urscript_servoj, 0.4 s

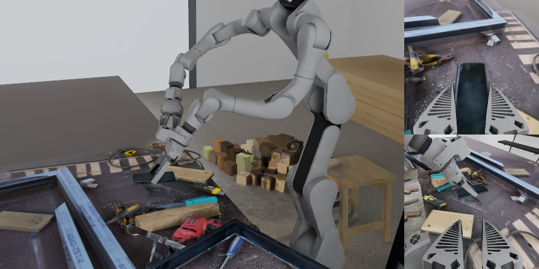R joints -18 -77 -60 -112 49 -23 25, 494 -151 159, 34 59 -73, 87 -49 1, 51. L joints 37 -2 18 -90 -21 65 22, 613 50 72, 58 -10 -81, -16 -99 1, 86. Camera 1011 1755 888, -32 -88 -34, -94 34 0
servoj([-0.3095, -1.3359, -1.0448, -1.9493, 0.8526, -0.4051, 0.4350]) # right
rq_move(147) # right
servoj([0.6482, -0.0387, 0.3227, -1.5667, -0.3627, 1.1269, 0.3869]) # left
rq_move(73) # left

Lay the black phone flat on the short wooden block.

rq_move(144) # right
servoj([0.7959, 0.1420, 0.4642, -1.8523, -0.4002, 1.2137, 0.2778]) # left
rq_move(86) # left
